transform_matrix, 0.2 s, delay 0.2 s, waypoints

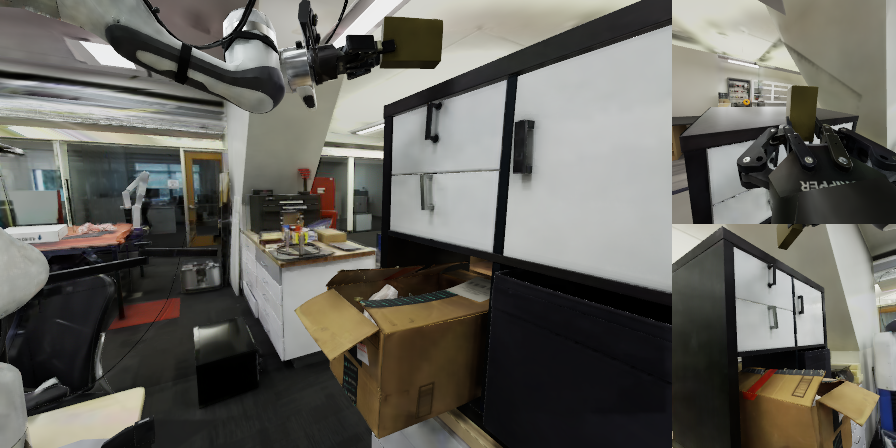R 656 43 816, 86 -49 18, -50 -86 6, 40. Camera 256 -471 533, 47 87 -14, 88 -47 0
matrix: -0.120 -0.502 0.856 0.656 0.143 -0.862 -0.486 0.043 0.982 0.064 0.175 0.816; gripper: 0.040

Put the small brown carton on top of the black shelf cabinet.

matrix: -0.153 -0.477 0.866 0.660 0.133 -0.878 -0.460 0.049 0.979 0.045 0.198 0.826
